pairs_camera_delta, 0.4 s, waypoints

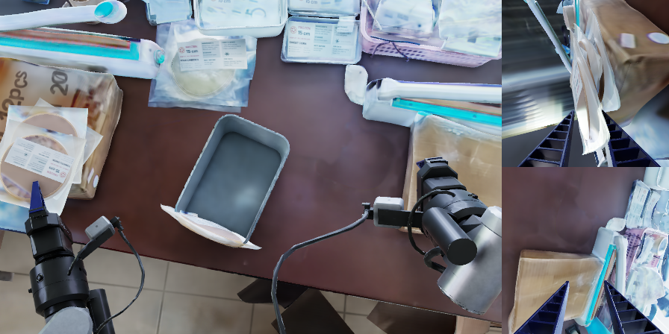R 289 20 916, -6 -30 95, -10 -95 -30, 48. L -387 43 985, -30 -83 46, -1 49 87, 36. Camera 1095, 0 -25 -97

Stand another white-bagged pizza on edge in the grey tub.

R: position x=+0 y=-1 z=-1 rotation rx=+0.0 ry=+0.1 rz=+0.0 grip=+1 | L: position x=+0 y=-8 z=-15 rotation rx=+0.0 ry=+0.1 rz=+0.0 grip=-36
